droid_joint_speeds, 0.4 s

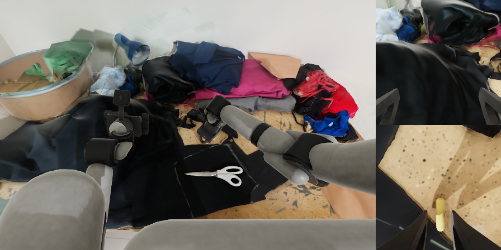R joints -30 1 -38 -65 -11 62 -37, 572 -13 20, 15 21 -97, 78 -62 -1, 26. L joints 23 21 10 -142 13 48 -3, 536 249 192, 92 -2 -40, -5 -100 -6, 89. Torso joints 705. Base. Camera 67 59 633, 69 0 -72, 0 -100 0

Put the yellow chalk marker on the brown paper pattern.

[0.01, -0.02, 0.03, 0.04, -0.03, -0.03, 0.00, 0.69, 0.00, 0.00, 0.00, 0.00, 0.00, 0.00, 0.00, 0.01, 0.000, 0.000, 0.000, 0.000]
